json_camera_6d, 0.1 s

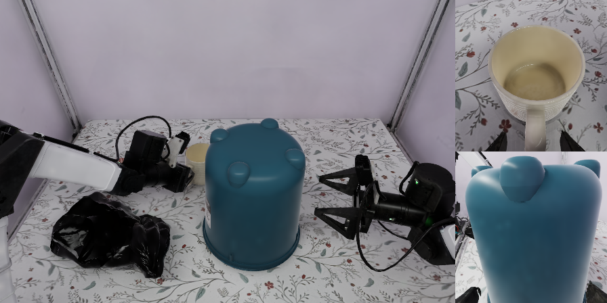R 197 90 628, -95 -16 28, 32 -60 74, 94. L -121 58 841, 42 2 91, 85 33 -41, 47. Camera 651, -1 -77 -64
{"right": {"position": [0.197, 0.090, 0.628], "rotation": [-0.047, -0.787, -0.616, 0.316, -0.596, 0.738], "gripper": 0.094}, "left": {"position": [-0.121, 0.058, 0.841], "rotation": [0.307, -0.944, -0.118, 0.852, 0.328, -0.407], "gripper": 0.047}}

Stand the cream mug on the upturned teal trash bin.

{"right": {"position": [0.197, 0.090, 0.628], "rotation": [-0.047, -0.787, -0.616, 0.316, -0.596, 0.738], "gripper": 0.094}, "left": {"position": [-0.117, 0.059, 0.847], "rotation": [0.316, -0.940, -0.125, 0.843, 0.339, -0.417], "gripper": 0.046}}
